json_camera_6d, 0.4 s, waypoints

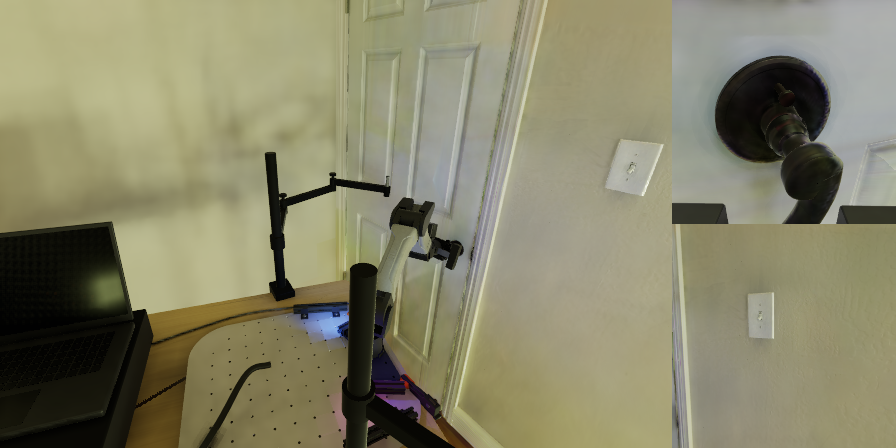R 394 72 1334, 65 0 76, -25 94 22, 14. Camera 607, 0 -91 -42
{"arm": {"position": [0.394, 0.072, 1.334], "rotation": [0.716, 0.331, -0.614, -0.252, 0.944, 0.215], "gripper": 0.014}}

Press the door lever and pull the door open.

{"arm": {"position": [0.400, 0.065, 1.334], "rotation": [0.709, 0.367, -0.602, -0.247, 0.929, 0.275], "gripper": 0.000}}
